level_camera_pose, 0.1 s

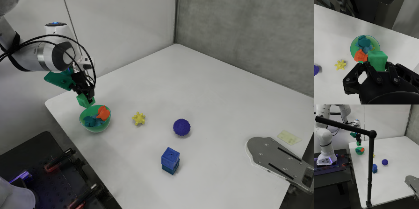R -336 541 619, 2 100 1, -87 1 50, 48. Camera 705, 0 68 73, 100 0 0
R416635405502600501413501550048

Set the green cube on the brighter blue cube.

R423630399500600500413500549008
